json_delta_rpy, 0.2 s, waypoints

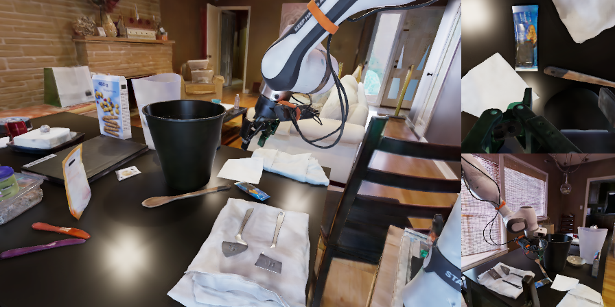R 514 -111 192, 29 3 -96, 19 98 9, 73. Camera 157 500 479, 53 -74 -41, -80 -60 4

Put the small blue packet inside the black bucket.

{"arm": {"position": {"x": -25.5, "y": -16.3, "z": -42.1}, "rotation": {"roll": -1.8, "pitch": -4.8, "yaw": -0.5}, "grip": 0.81}}
